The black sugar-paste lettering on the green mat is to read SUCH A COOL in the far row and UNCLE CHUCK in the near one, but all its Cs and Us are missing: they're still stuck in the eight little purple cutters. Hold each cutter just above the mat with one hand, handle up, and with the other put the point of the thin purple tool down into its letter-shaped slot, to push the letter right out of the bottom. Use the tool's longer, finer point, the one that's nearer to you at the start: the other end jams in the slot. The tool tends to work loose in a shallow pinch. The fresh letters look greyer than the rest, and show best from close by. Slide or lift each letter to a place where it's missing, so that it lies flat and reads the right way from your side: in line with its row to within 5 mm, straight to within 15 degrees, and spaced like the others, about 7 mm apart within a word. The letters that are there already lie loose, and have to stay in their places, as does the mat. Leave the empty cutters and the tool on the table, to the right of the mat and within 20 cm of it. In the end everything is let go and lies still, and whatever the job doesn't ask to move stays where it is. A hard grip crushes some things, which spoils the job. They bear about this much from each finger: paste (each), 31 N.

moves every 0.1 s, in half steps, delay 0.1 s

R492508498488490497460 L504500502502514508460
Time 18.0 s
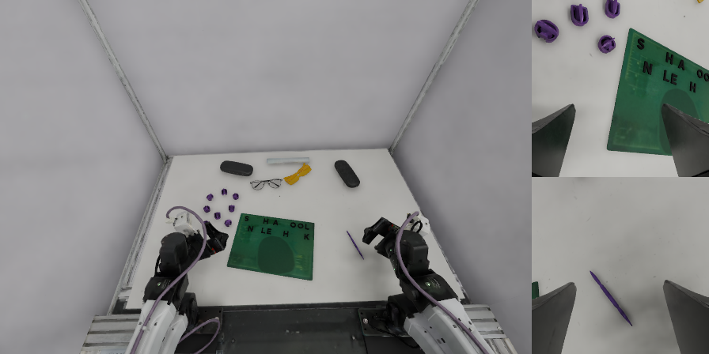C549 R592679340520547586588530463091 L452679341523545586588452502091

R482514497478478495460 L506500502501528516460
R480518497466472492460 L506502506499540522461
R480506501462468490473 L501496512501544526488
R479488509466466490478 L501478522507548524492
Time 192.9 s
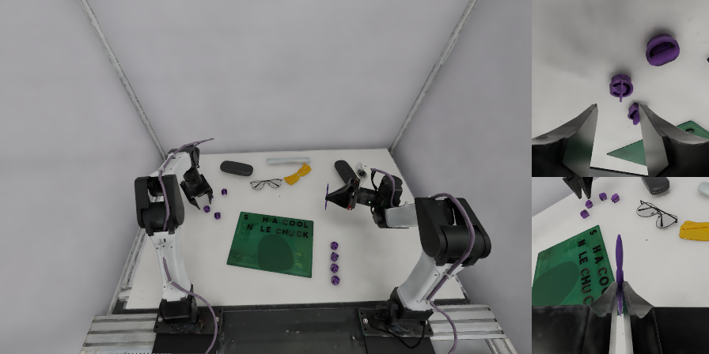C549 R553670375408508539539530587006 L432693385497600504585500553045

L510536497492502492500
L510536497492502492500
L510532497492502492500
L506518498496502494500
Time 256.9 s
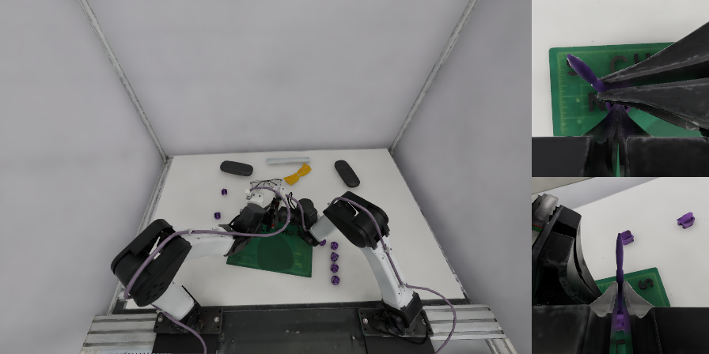C549 R485686367403498525524521595006 L486694362517565575597501478001

R519606481469500472495 L503486510
R519608479469500472495 L503486510
R519610479470500470495 L504486508
R521614479468500470495 L504486508
R521616477468500470495 L504486508
R521620477466500468495 L504486508
R521622477466500468495 L504486508
R523626475464500466495 L504486508
R523628475464498466495 L504488508
R523632475462498466495 L506488508
R523634473462498464495 L504496504
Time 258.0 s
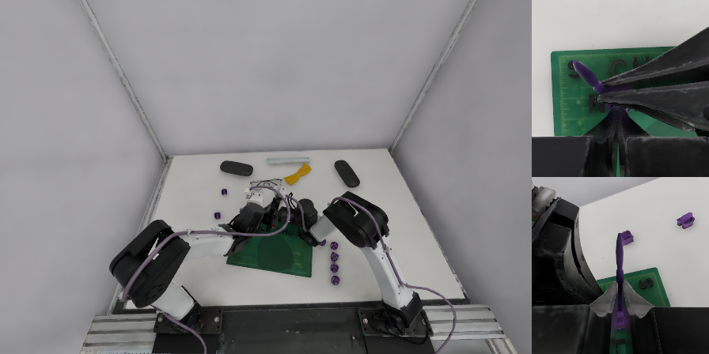C549 R485686367403498525524521595006 L486693362517563576598500478001

R523636473462498464495 L504502500
R526642471460498462495
R526642471460498462495
R526642471460498462495
R526642471460498462495
R526642471460498462495
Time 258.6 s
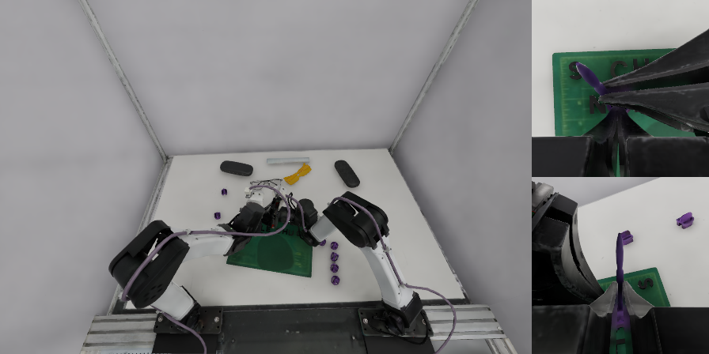C549 R485686367403498526524521595006 L486692363517563576598500478001

R526642471460498462495
R526642471460498462495
R526642471460498462495
R526642471460498464495
R526642471460498462495
R526642471460498462495
R526642469460498462495
R526642469460498462495
R526642469460498462495
R500500500500500500495 L500500500
hold
R500504500
R500510498
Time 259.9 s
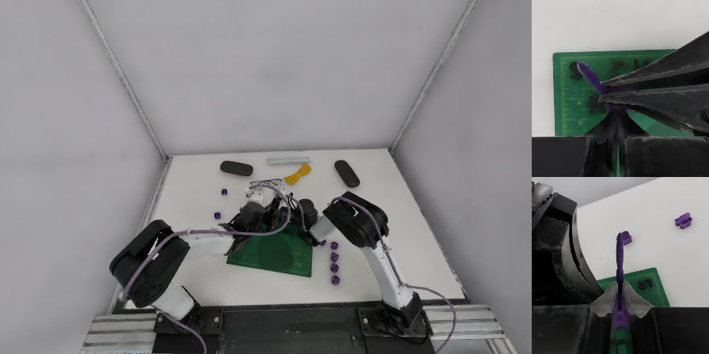C549 R485686368404497526525521594006 L486692363516563576598500479001

R500492498
R500474500
R500458504
R502444508
R501434510
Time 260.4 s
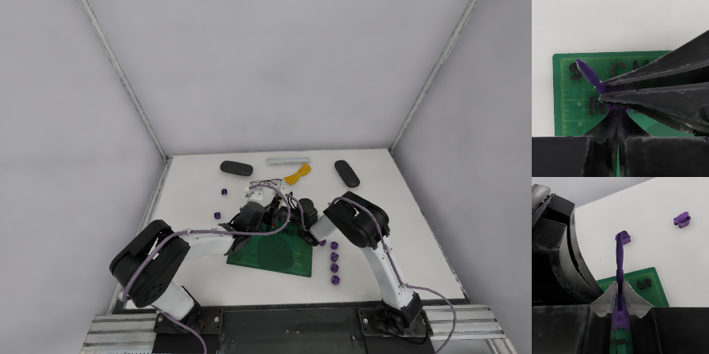C549 R485686368404499527527522594006 L486692363517562576598500479001

R500436508 L496504496
R499426520504496504495 L492494494496500506500
R500416534506494506495 L490480495496500506500
R498416532508494506495 L490482495496498506500
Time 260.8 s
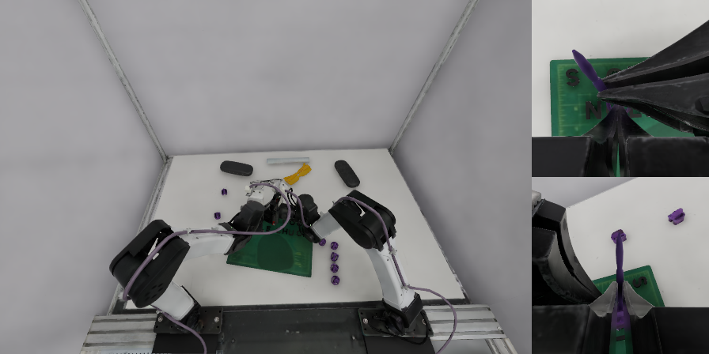C549 R486684370404503529528524593006 L488691364518561577598498478001

R495420526508494508495 L490486493496500506500
R495434516508496506495 L489498485494500508500
R495442514508498506495 L489508481494502508500
R495444514508498506495 L489510481494502508500
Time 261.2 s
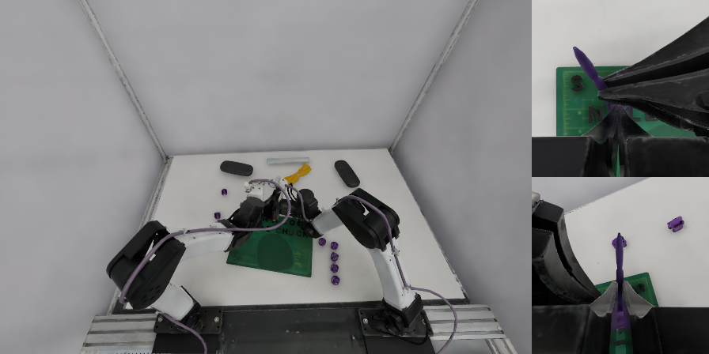C549 R486681371404503526526525593006 L487687366518560578598498480001

R495444512508498506495 L489510481494502508500
R495444512510498507495 L491510483494502508500
R497448512510500509495 L491514483494502508500
R499456512510502509495 L491520483492502508500
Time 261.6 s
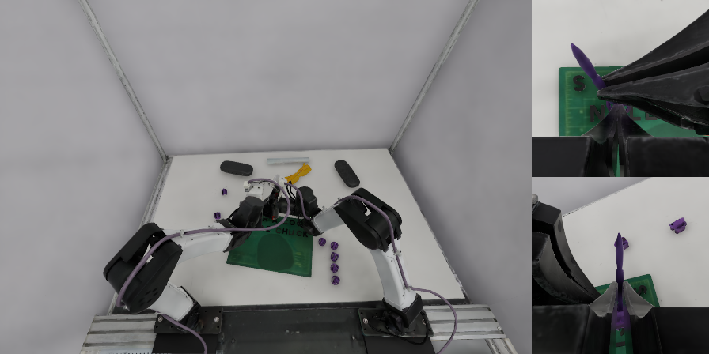C549 R486679371403504525525526593006 L487686366518559579598498480001

R499462510510502509495 L491526483490502507500
R499466510510502509495 L493528484489502509500
R499466510510502509495 L493526484490502507500
R499466510510502509495 L493526484490502507500
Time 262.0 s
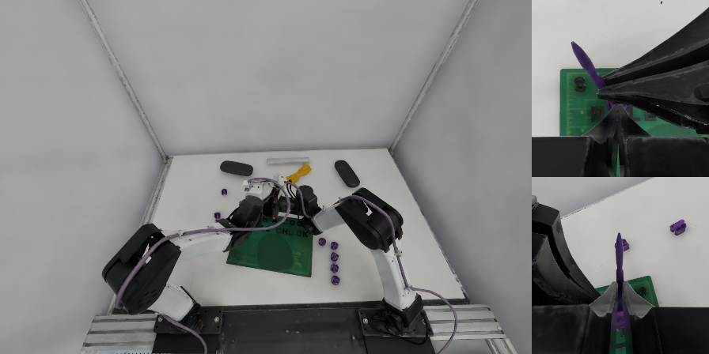C549 R486679372403504525525526593006 L487685366517559579598498480001

R500468508510502507495 L493526484492502508500
R498468508510502507495 L493526484492514508500
R498470508510502507495 L493526484492526508500
R498470508510502507495 L493526482492536508500
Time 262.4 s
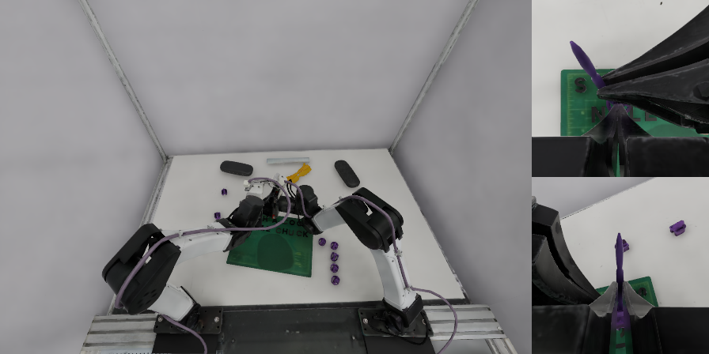C549 R486678372403504525525526593006 L487684366518558579598499479001

R498474506510502507495 L493532478490544505500
R496482502508500504495 L493538472488538505500
R496492496 L494546468486528505500
R496496494 L494550466484520507500
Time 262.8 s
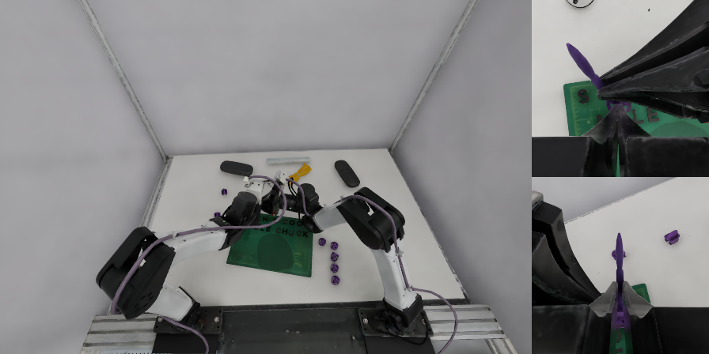C549 R486675373404501526526524594006 L487682368528556578594500466001

R496496494 L494552466484514505500
R496498494 L494552466482512505500
R496498494 L492552466482510503500
R496498496 L492552466482510503500
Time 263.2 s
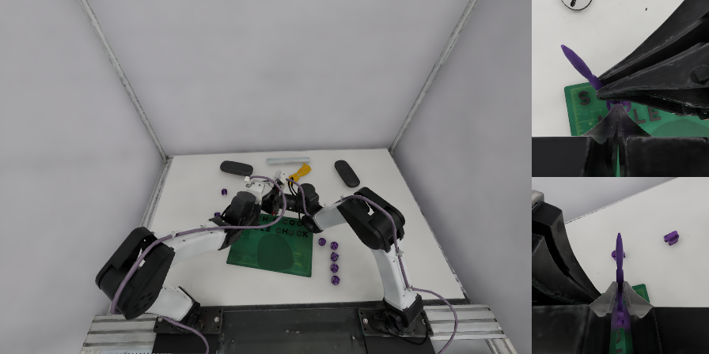C549 R486675374404501526526524594006 L487682368529556578593502464001

R498498498 L492552466482510503500
L492552466482498503500
L492552466482486503500
L492552468482474501500
L492552468482464501500
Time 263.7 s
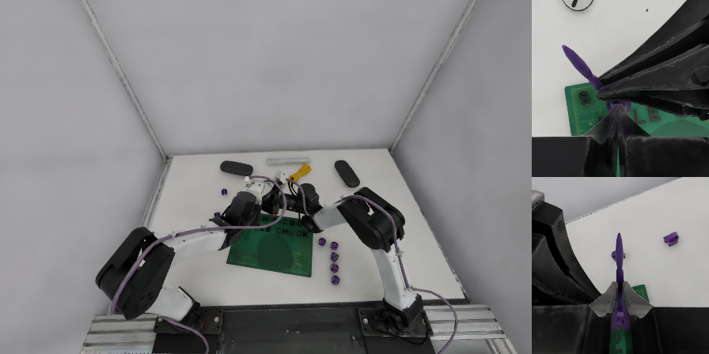C549 R486675373403500526525523594006 L487681368527555579594502466001

L494552470480472501500
L492552472480482503500
L493552472480492503500
R502518500494502496495 L495538480486496501500
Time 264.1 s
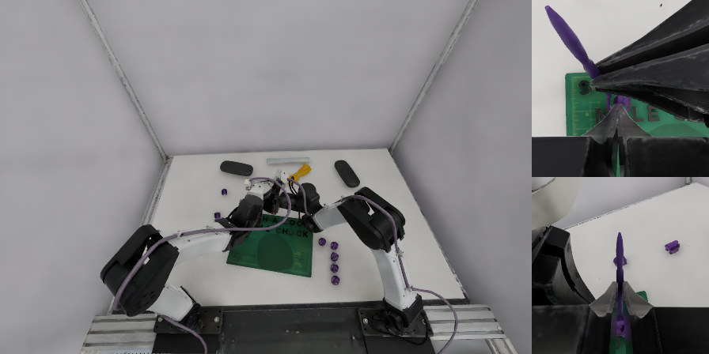C549 R485668374403493525523517596006 L487685365517560578597502477001

R506582492475502483495 L498504502500494494500
R505590490473502481495 L498506500
R505590490473500481495 L498506500
R505590490473500481495 L498504500
